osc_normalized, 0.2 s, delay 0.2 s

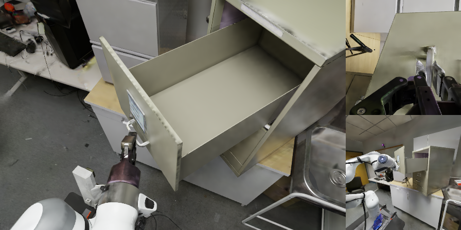R 342 -110 536, 88 40 -25, 25 6 97, 17. Camera 114 -339 1104, 50 23 -83, 44 -90 1

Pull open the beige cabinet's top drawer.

[-0.075, 0.049, 0.001, -0.004, 0.001, 0.018, 1.00]
